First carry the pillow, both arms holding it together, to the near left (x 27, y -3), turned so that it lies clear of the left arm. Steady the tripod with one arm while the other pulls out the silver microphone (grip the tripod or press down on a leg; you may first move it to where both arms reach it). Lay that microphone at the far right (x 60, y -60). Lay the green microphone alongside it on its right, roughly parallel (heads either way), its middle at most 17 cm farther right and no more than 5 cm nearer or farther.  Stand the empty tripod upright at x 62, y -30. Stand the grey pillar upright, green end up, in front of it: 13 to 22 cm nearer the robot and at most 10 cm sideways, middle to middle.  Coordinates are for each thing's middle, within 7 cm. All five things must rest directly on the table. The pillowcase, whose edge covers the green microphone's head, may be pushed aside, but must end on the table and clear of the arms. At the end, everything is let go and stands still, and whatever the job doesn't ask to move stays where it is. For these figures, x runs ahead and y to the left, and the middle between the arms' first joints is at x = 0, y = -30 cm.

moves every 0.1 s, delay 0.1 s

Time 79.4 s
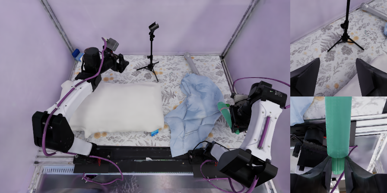C559 R600669304505600501600495493020 L468644394559521578580500439061

hold
hold
R500500502
R500500502
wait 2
R499498517508499501490
R499496532515498501490
R500496533515498501490
R501496542519497501490
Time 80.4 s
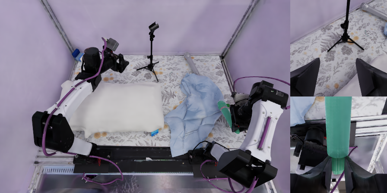C559 R600667308505600508600495493020 L468644394559521578580500439061

R500496549521496502490
R500497546519496502490
R502498551519496502490
R504500555517496502490
R505501557517495502490
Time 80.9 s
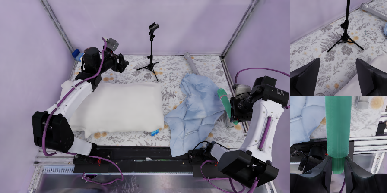C559 R600666320503597525600497497020 L468644394559521578580500439061

R506502560516495502490
R508502562516495502490
R509502564516495502490
R506501553513496501490
R506500552514495501490
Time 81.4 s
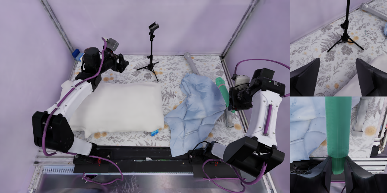C559 R604669336500594535600500501020 L468644394559521578580500439061

R505499554514495501490
R507500561515494501490
R505500552513495501490
R505501553513494501490
R505499554514494501490
